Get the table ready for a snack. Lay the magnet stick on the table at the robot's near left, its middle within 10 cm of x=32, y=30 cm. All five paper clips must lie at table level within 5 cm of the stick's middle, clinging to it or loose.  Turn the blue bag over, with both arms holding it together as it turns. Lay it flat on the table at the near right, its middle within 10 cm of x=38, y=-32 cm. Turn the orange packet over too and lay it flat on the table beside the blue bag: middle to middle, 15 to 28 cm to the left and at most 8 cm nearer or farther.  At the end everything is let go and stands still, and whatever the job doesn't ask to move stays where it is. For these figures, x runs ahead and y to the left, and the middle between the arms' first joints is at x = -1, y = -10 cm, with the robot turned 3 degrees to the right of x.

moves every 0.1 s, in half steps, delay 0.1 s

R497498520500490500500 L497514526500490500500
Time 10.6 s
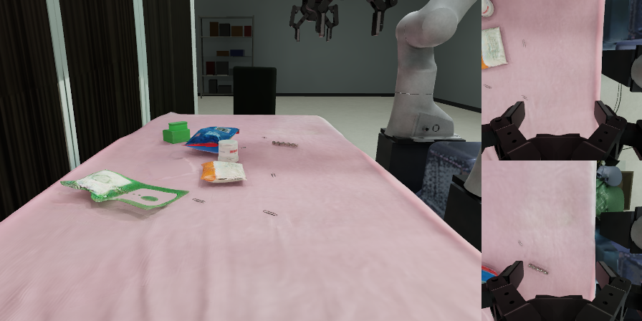C517 R557493533501600500600499491085e675409524 L548495407502600500600498494085e665409400

R493496540500482500500 L492530552500482500500
R490494558500472500500 L489546576500474500500
R490496554500476500500 L490546568500478500500
R488498558502474498500 L491552572500476498500
R486500561502472498500 L491554574502472498500
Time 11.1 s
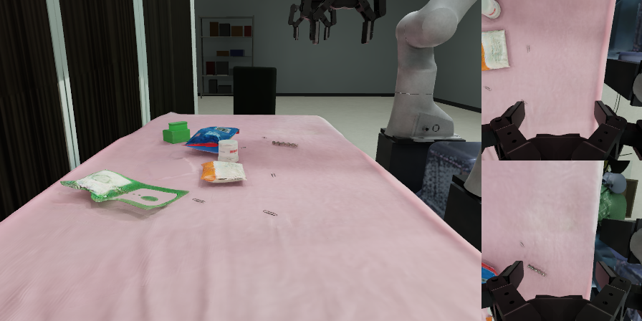C517 R557492539500600499600500501085e675409525 L547499415501600500600499504085e662408402

R482500569502468498500 L489558584502468498500
R484502557502474498500 L492548568502474498500
R484500561502474498500 L491550572502474498500
R482500563504472498500 L491552576502472498500
R480500571504468498500 L489556584502468500500
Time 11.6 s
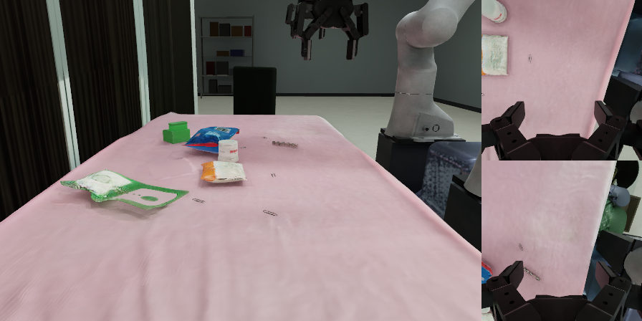C517 R555491549500600499598501518085e672408528 L545507429501600500598499522085e655405405

R484502559502474498500 L492548570500474498500
R482502561502472498500 L491550572502474498500
R482502563502470498500 L489550576502472498500
R480500571504466498500 L485554589502468498500
R484502559502474498500 L489544574502474496500
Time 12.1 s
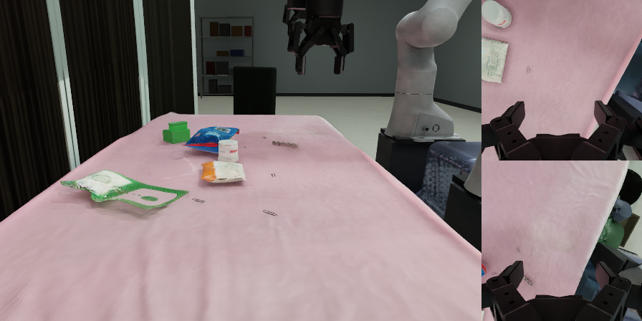C517 R554490558499600499595501532085e669407530 L543514440500600500593500536085e648403407

R482502559502474498500 L487546579502474496500
R482502561502470498500 L485548583504472496500
R480500569504466498500 L483554591504468498500
R482502557504474498500 L487546575504474498500
R480502557504472498500 L487550577502474496500
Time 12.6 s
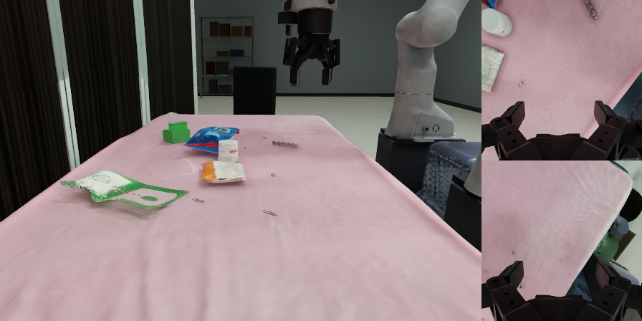C517 R552489570499600499588502548085e665405532 L542522454499600500586501552085e637402411

R480500559504470498500 L485550579502472496500
R478500567502466498500 L481556585500468498500
R482502555502474496500 L482548569500476498500
R483504539502482496500 L482550571500474498500
R487506520504488496500 L481552573502472498500
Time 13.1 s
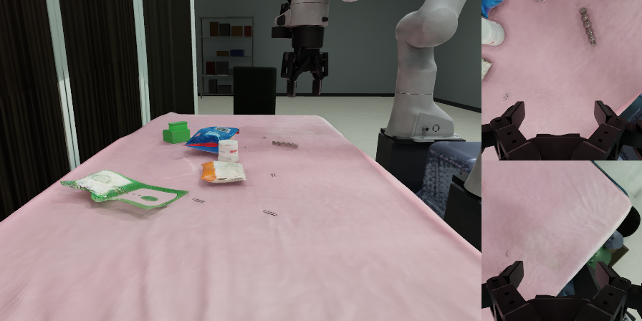C517 R550488578499600498581502559085e662404534 L541528466499600500577500563085e626402414

R490506510504492496500 L479556583500468498500
R492506506504494496500 L482548569502476496500
R494506508504494498500 L483552573502474496500
R494504508 L481556577502472496500
R496504506 L481562587502470498500
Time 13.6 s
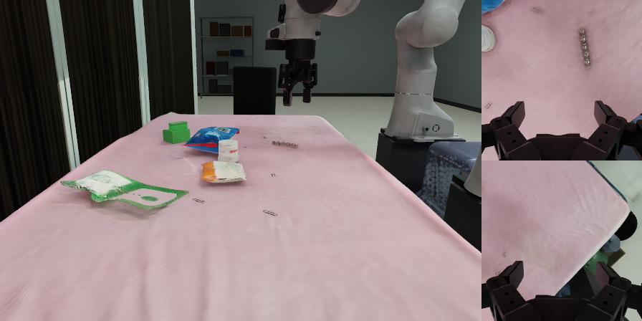C517 R549488580500600500579500562085e659404534 L538536478499600500565501576085e611405416

R498502504 L489552574502478498500
L489562572502480496500
L486570569500482496500
L484576567500482498500
L486584563500486498500
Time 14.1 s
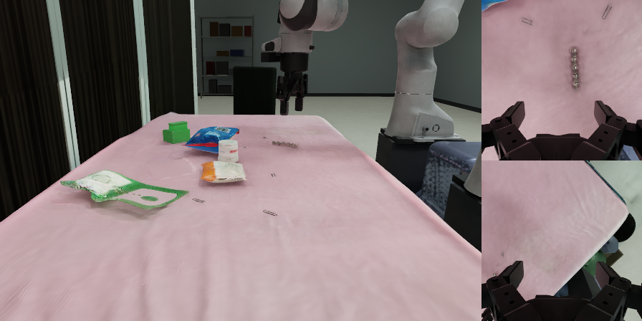C517 R549489580500600500578500562085e658404535 L537543489499600500556500583085e599409420

L488586552502492498500
L489582542
L489572534
L491552524
L491542518
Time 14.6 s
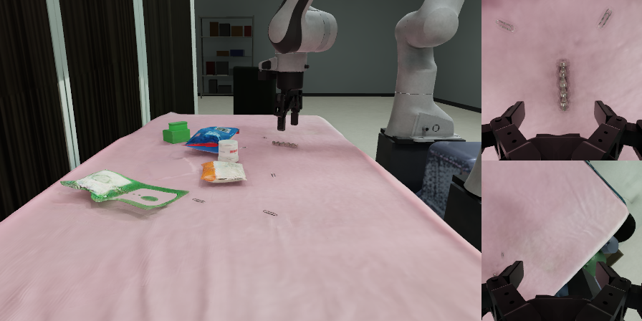C517 R549489580500600500578500562085e658404535 L536555496500600501553499585085e589416425

L492538514
L494536510
L496536510
L496536510
L496534510
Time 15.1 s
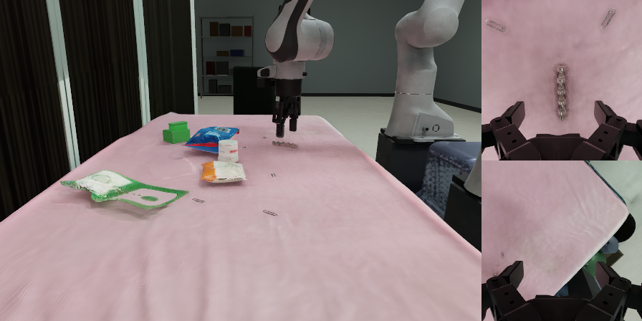C517 R549489580500600500578500562085e658404535 L535560497500600501552499585085e585419427

L496534510
L496530510
L496524508
L496520508
L496516508
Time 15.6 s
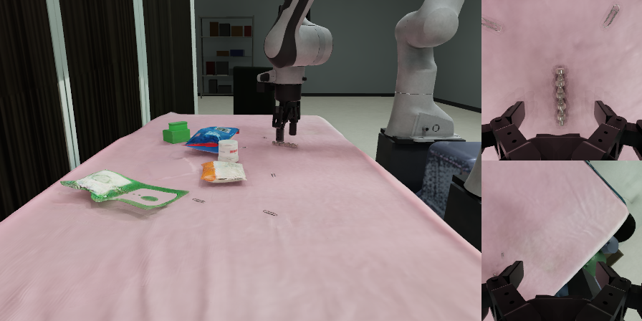C517 R549489580500600500578500562085e659404535 L535563497501600501552499585085e583421428

L496514508
L496514508
L498514506
L500510504
L500506502
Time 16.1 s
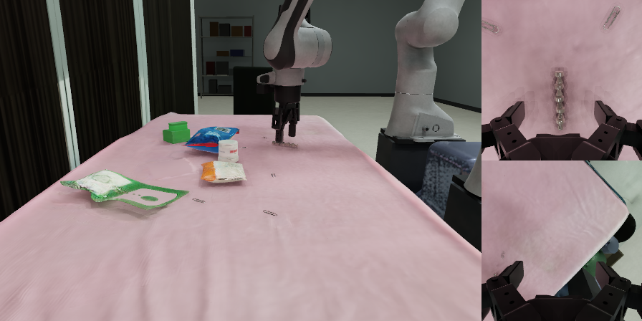C517 R549488580500600500578500562085e659404535 L535564498500600501552499585085e583422429

hold
hold
hold
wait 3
L500498498498500500460
L500498498498500500460
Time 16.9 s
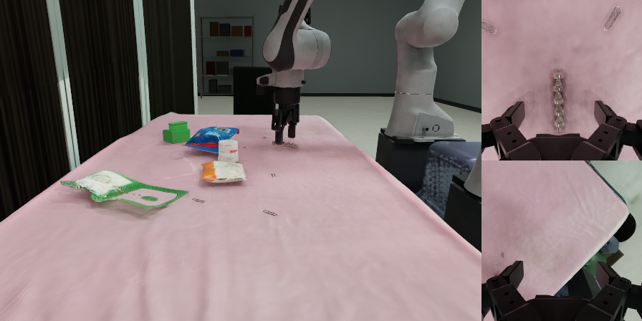C517 R549489580500600500578500563085e659404535 L535565498500600501552499586083e582423429

L500498498498500500460
L500498498498498500460
L500498498498498500460
L500498498500500500460
L502498498500500500460
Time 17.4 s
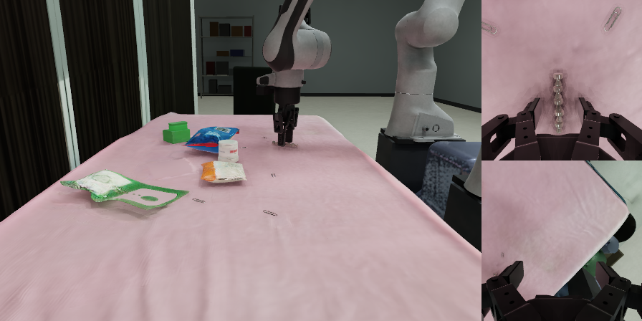C517 R549489580500600500578500563085e659404535 L535565499500600501551499586037e582423429

L502498498500500500463
L502498498500500500472
L502498498500500500481
L502498498500500500488
L502498498500500500488
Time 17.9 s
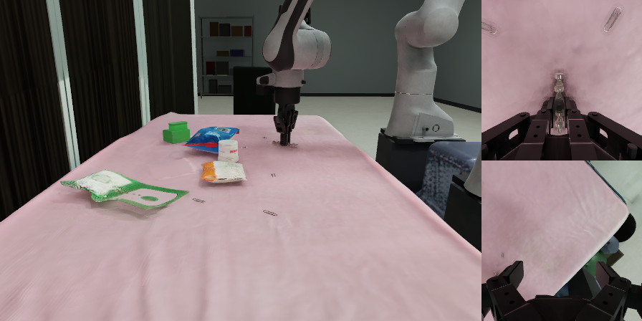C517 R549489580500600500578500563085e659404535 L535565499500600501551499586012e583422429

L502498498500500500488
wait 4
L500470504500498500490
L498440512500494500490
L491434540500484498490
L488438566500474498490
L487458575500472498490
L485482589500470496490
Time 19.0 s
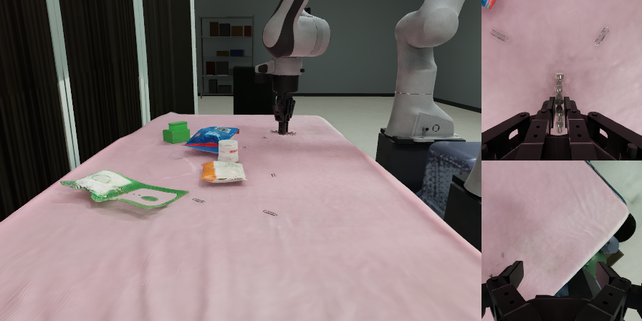C517 R549489580500600500578500563085e659404535 L533556503498600500545501589012e586420429

L481504595500468496490
L477518587502470494490
L473536591502472494490
L471548593502472494490
L475562577502476494490
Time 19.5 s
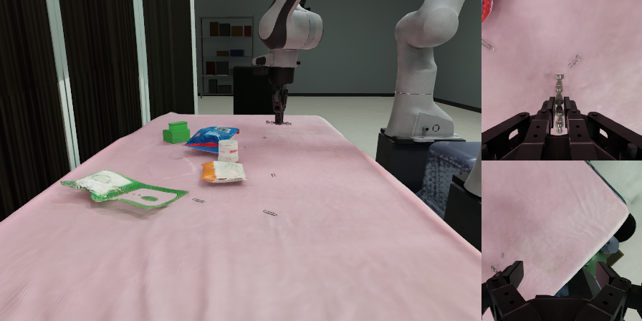C517 R549489580500600500578500562085e659404535 L531553518497600500527501596012e585424436

L480570561502482494490
L487570532502488494490
L488566510500492494490
L488548506502494496490
L488532510
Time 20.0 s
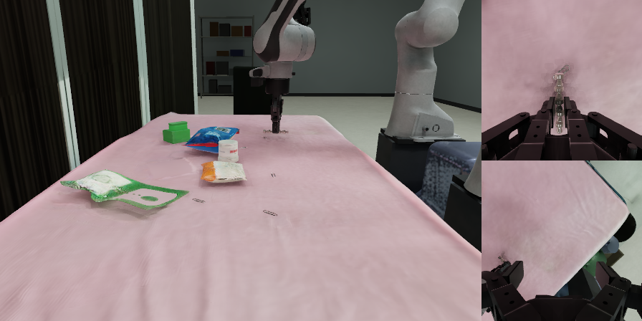C517 R549489580500600500578500562085e659404535 L530561522500600499520501598012e582430442

L488484510
L488442508504496500490
L473412483504482500490
L464392455502470498490
L453392426502460498490
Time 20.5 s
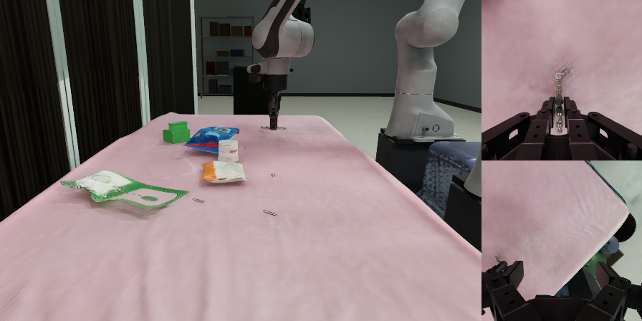C517 R549489580500600500578500562085e659404535 L527556522499600500516501599012e583428440

L449402406502454496490
L450434400502452496490
L457462401502452496490
L473486427502462496490
L476508433502464496490
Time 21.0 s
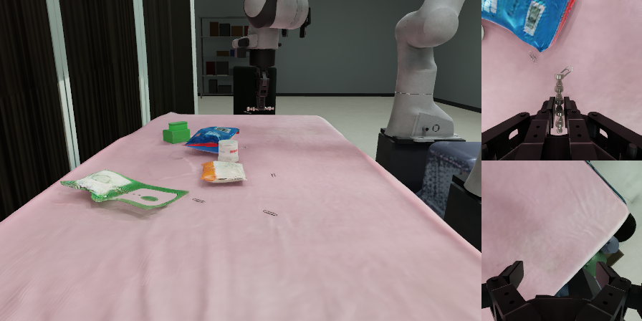C517 R549489580500600500578500562085e659404535 L516539506498600500488500599012e588419431

L474520433502462496490
L476522445502468496490
L479546459504478496490
L483568473506486498490
L490566488506492498490
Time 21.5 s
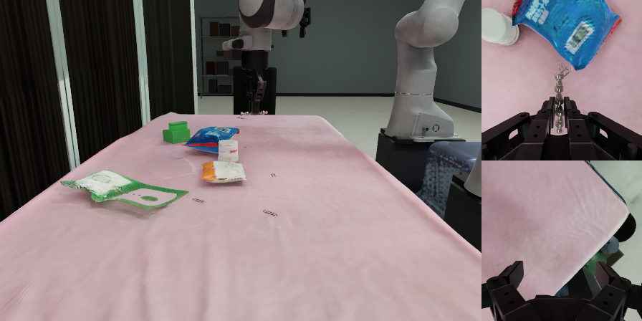C517 R549489580500600500578500562085e659404535 L511542494499600498470502596012e587419429

L490584494506494498490
L488596496506496498490
L486580500
L490578506
L492574514
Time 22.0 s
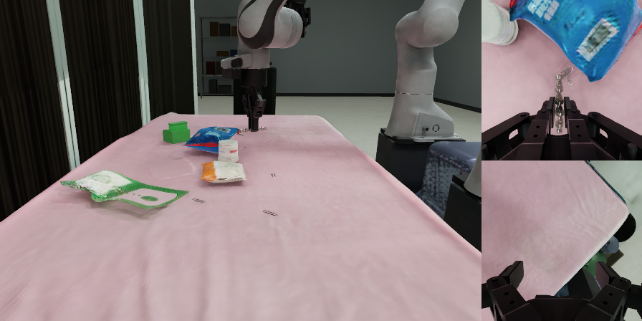C517 R549489580500600500578500562085e659404535 L510553491500600499468501595012e583422430

L497568522
L499566528
L497552526
L493536520
L487488516
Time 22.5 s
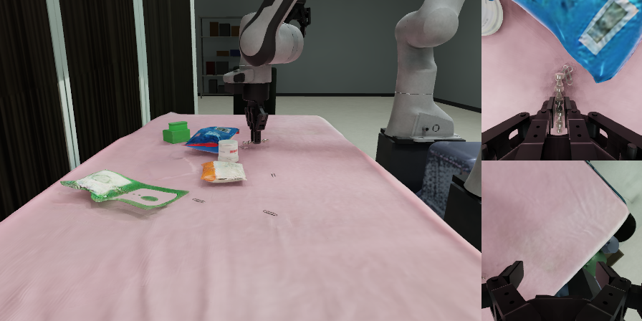C517 R549489580500600500578500562085e659404535 L513562493501600500468501595012e580426432

L482446513
L484412511
L492386508
L506384488
L517390467
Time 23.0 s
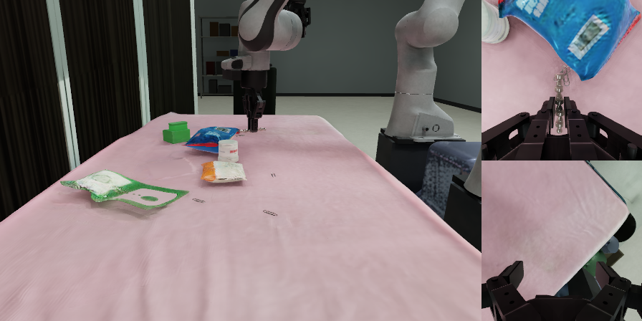C517 R549489580500600500578500562085e659404535 L510551494499600500467500594012e584422431

L526430439
L535468415
L537496401
L538508397
L534508399
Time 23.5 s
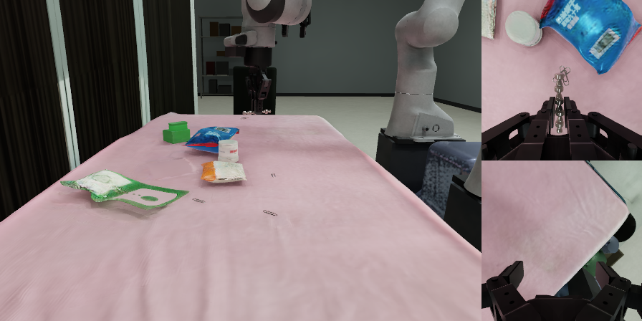C517 R549489580500600500578500562085e659404535 L514539481500600498466502594012e594413423

L533504407
L531512409506504502490
L531520411506504502490
L529526415504504502490
L527538417
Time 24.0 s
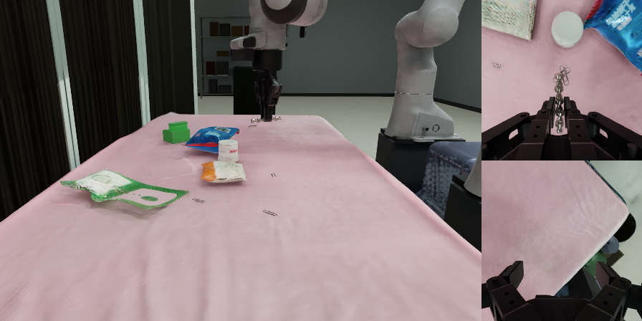C517 R549489580500600500578500562085e659404535 L518541466500600498466502594012e599409418

L525546421
L522548429506504502490
L516538447506502502490
L513532458
L509526466
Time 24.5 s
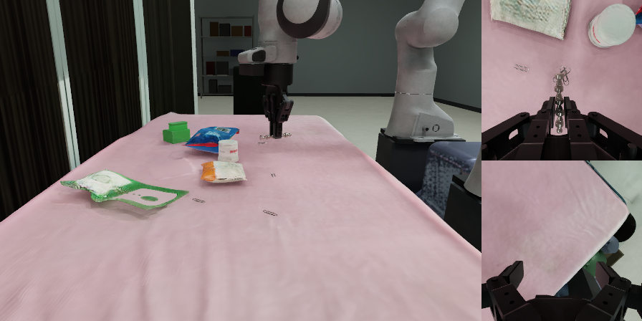C517 R549489580500600500578500562085e659404535 L523549452501600498466502594012e600408415

L507524468
L505522470
L503520474
L501518480
L499518482
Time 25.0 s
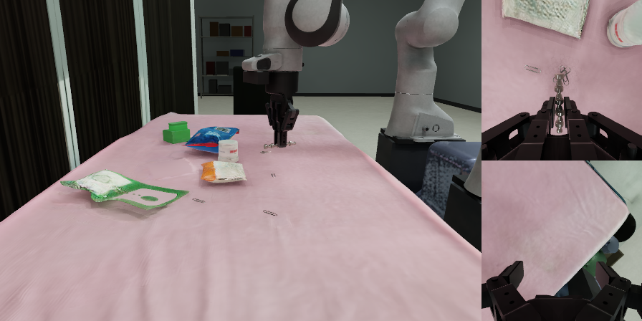C517 R549489580500600500578500562085e659404535 L525552446500600499466501594012e600408414

L499518484
L499518484
L497518484
L496516490
L494512494
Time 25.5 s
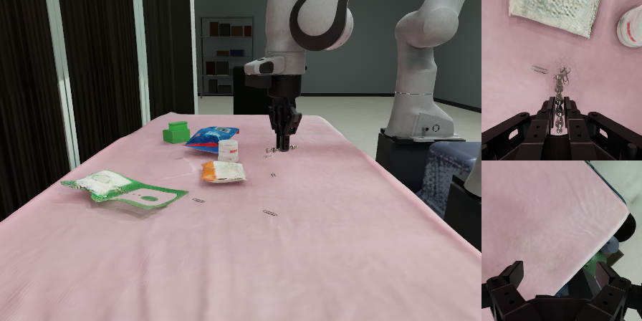C517 R549489580500600500578500562085e659404535 L526554443500600499466501594012e600408414

L494510498
L494510498
L494510498
L494510498
L494510498
L496510500
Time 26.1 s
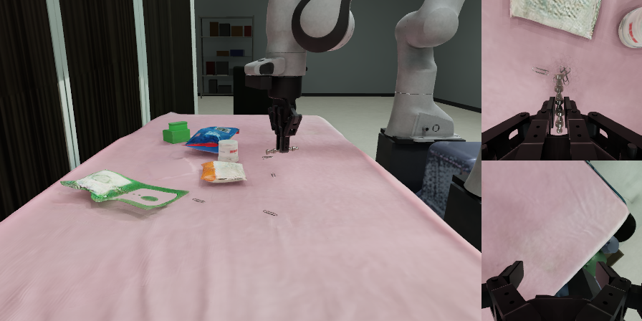C517 R549489580500600500578500562085e659404535 L526554442500600500467500594012e599408413

L498508504
L498506506
L498502506
L498500504
L496498502
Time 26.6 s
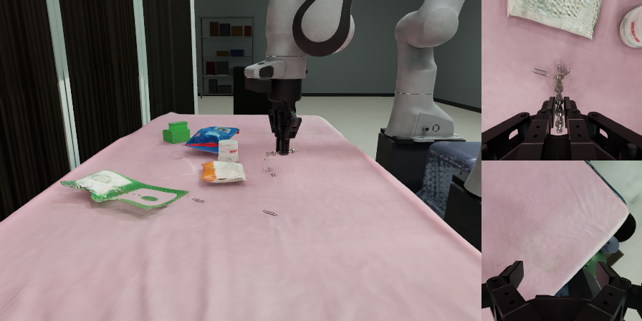C517 R549489580500600500578500562085e659404535 L526555443500600501467499595012e598409413

L496498500
L496498500
hold
hold
hold
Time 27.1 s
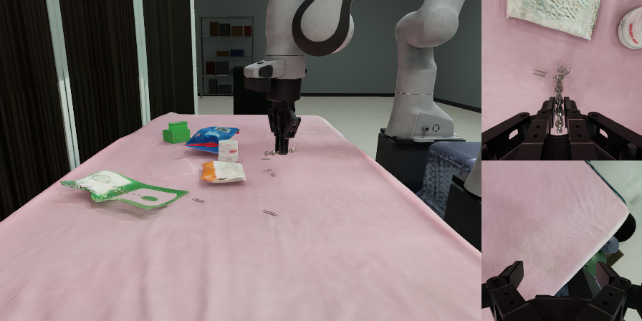C517 R549489580500600500578500562085e659404535 L525555443499600501467499595012e598409413

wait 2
L507510476
L514520449
L518534443
L518544443
L515548465
L510548488
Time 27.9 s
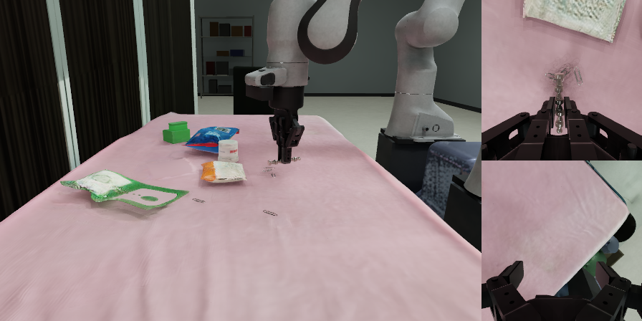C517 R549489580500600500578500562085e659404535 L527560436500600501466500594012e596409412

L506534498
L504520500
L502472500
L502430500
L488398486
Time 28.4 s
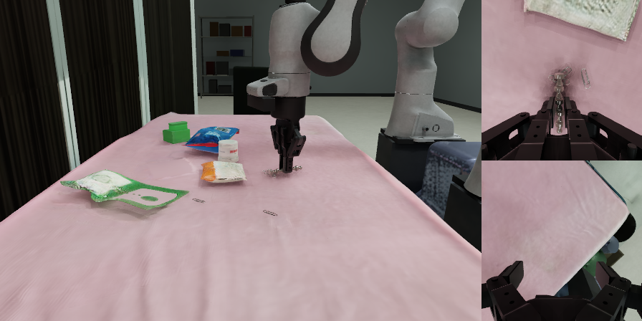C517 R549489580500600500578500562085e659404535 L527563435500600501466499594012e593411412

L475372471
L458392451
L448426434
L443460426
L462486443
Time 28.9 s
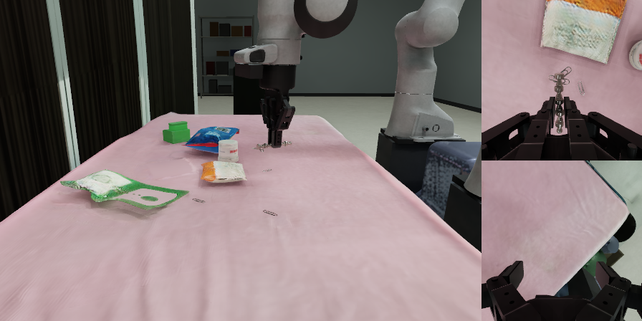C517 R549489580500600500578500562085e659404535 L517546428498600501467498594012e602407409

L458496447
L450502450
L438502442
L448502452
L444504448
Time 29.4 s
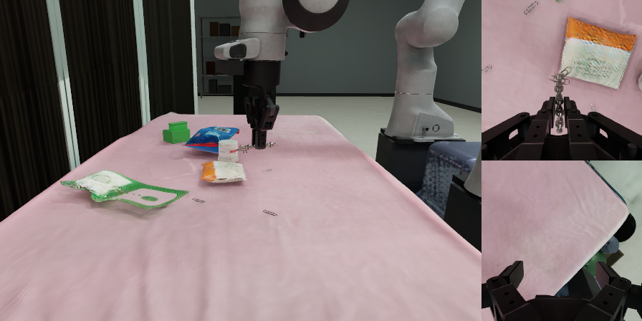C517 R549489580500600500578500562085e659404535 L509545418498600501467499594012e599408407

L442504446
L434502440
L448502452
L446516452
L446530452
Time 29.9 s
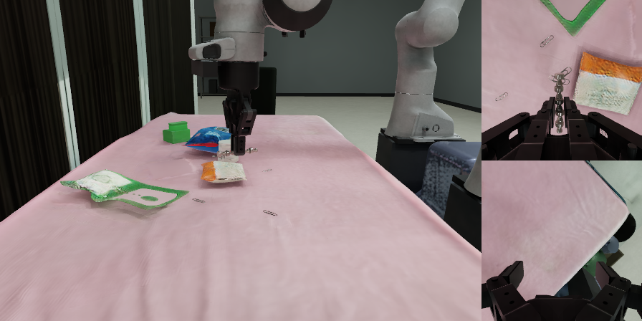C517 R549489580500600500578500562085e659404535 L499546408498600501467499594012e591411405

L450532458
L450548456
L448560456
L459552465
L467556475
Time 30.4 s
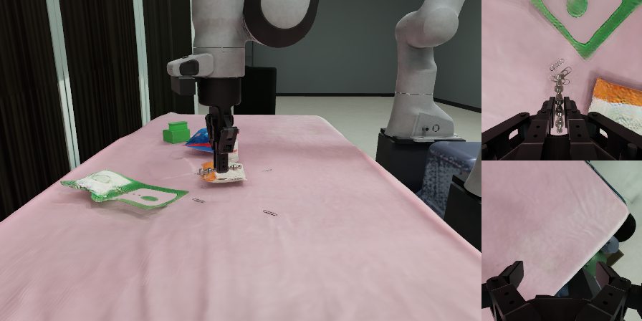C517 R549489580500600500578500562085e659404535 L490554400500600501467499594012e582418403

L473560483
L486556494
L496552504
L498534504
L498516504
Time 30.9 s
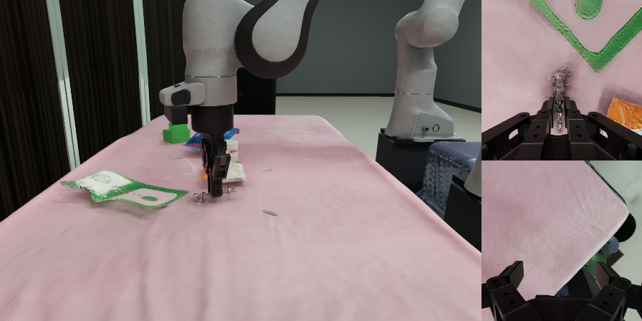C517 R549489580500600500578500562085e659404535 L489563399501600501467499594012e575423402

L510480502
L524450497498500500490
L552444488498494500490
L579440477498490500490
L603446468498486500490
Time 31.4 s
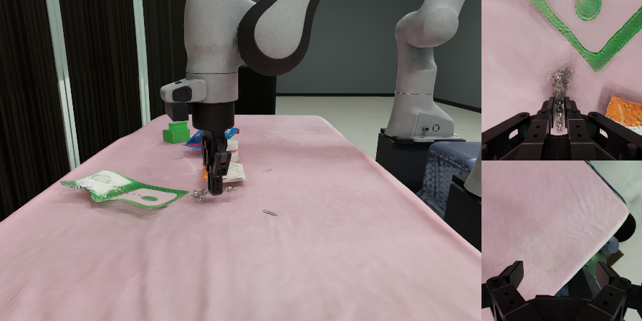C517 R549489580500600500578500562085e659404535 L490561398500600501466499594012e577421402

L591458475498488500490
L593468477498488500490
L595478477498486502490
L597484475500484504490
L603494470500484504490
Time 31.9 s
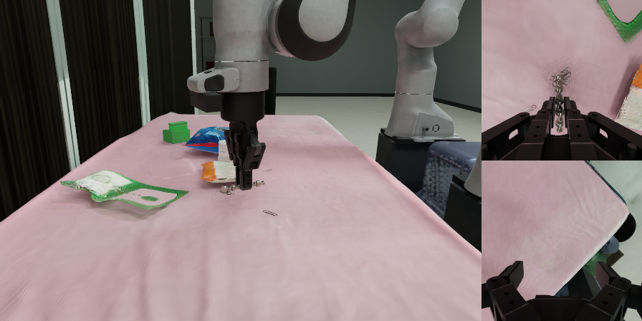C517 R549489580500600500578500562085e659404535 L505557392502600501460500592012e587414401

L607500468500484504490
L589498475498488504490
L573510481498490504490
L560520488498492504490
L534528497500494504490
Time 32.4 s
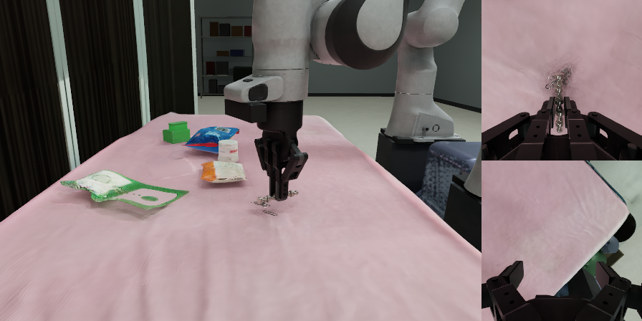C517 R549489580500600500578500562085e659404535 L518560387501600500454500589012e591411400

L512532502500494502490
L500524504
L496516504
L504484498
L512452494
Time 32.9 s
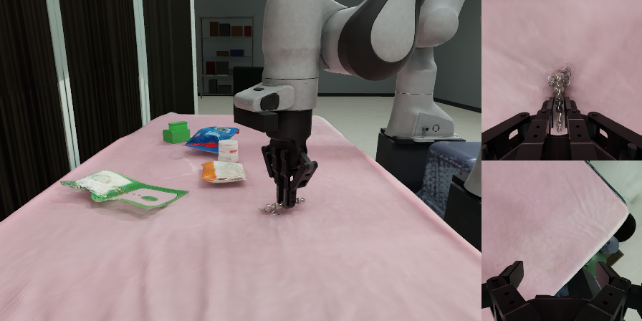C517 R549489580500600500578500562085e659404535 L521563387500600501452500588012e592411400

L537446477
L563442462
L584448451
L600462446
L608472448
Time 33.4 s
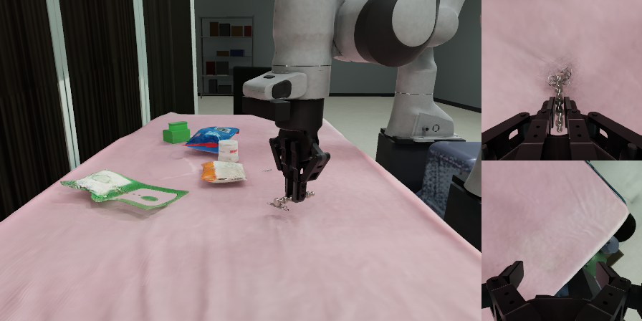C517 R549489580500600500578500562085e659404535 L526558381500600501450500587012e597408399

L602480452
L595490459
L579498465
L567502472498504504490
L555504478498504504490
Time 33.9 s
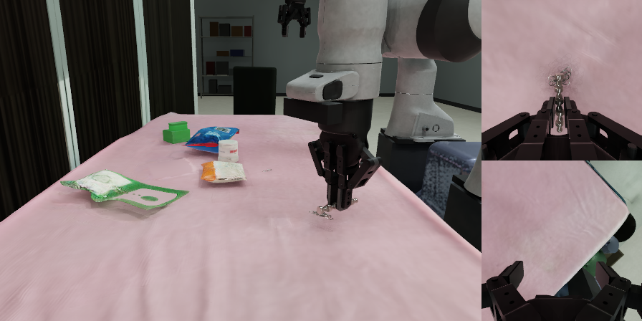C517 R549489580500600500578500562085e659404535 L541558372502600501450500587012e605405396

L542500487498504504490
L530504493498504504490
L522506497498504504490
L518510499
L516514499
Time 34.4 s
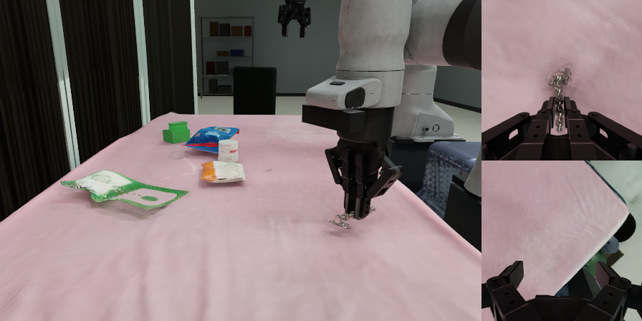C517 R549489580500600500578500562085e659404535 L546560369501600500451500587012e606405395

L516518497
L514520498
L514520498
L512516500
L510510502
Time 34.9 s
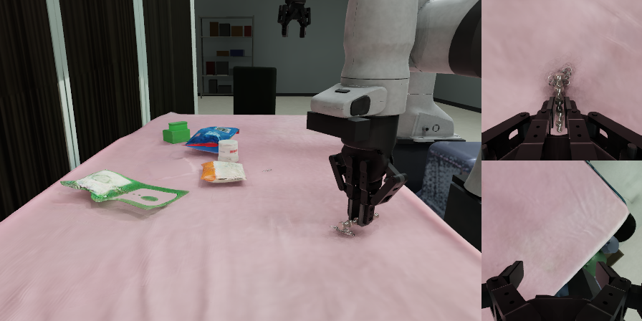C517 R549489580500600500578500562085e659404535 L547562369501600500451500587012e604406395

L508506502
L506502502
L506502502
L506502502
L506502504
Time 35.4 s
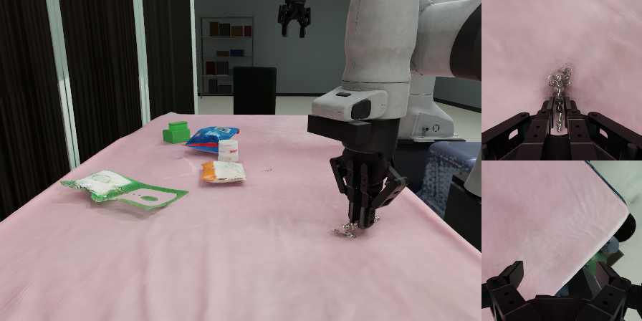C517 R549489580500600500578500562085e659404535 L548563368500600500451500587012e603407394

L506500504
L506500504
L506500502
L506500502
L506500502
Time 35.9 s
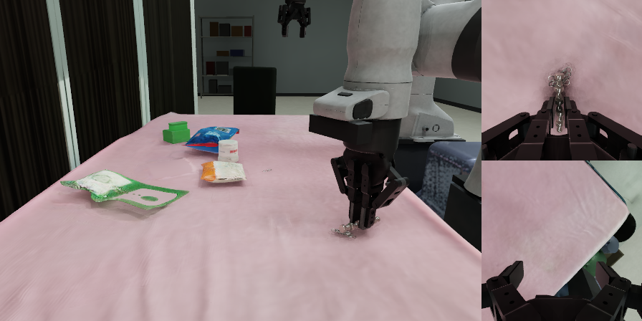C517 R549489580500600500578500562085e659404535 L548563368499600500452500587012e603406395

L499472520
L493446538
L482442565
L471442583
L465452595
L475466573
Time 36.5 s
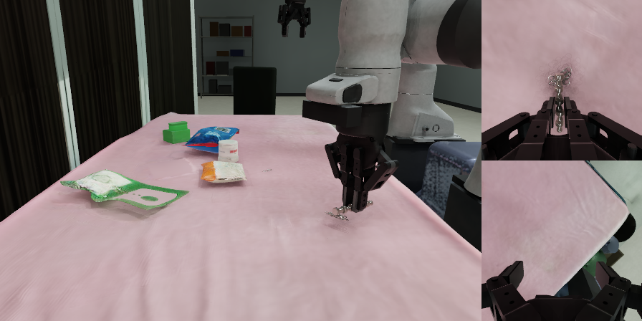C517 R549489580500600500578500562085e659404535 L546558376500600500452500588012e608404396

L475476573
L475482575
L469486585
L472486569
L468486571
